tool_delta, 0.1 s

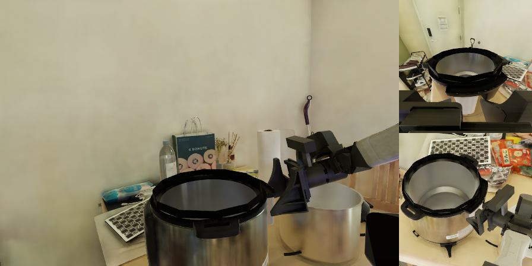R 158 260 516, -98 21 -6, -5 3 100, 74. Camera 434, -1 13 99, 100 6 0

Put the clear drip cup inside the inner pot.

R499502499499499500499
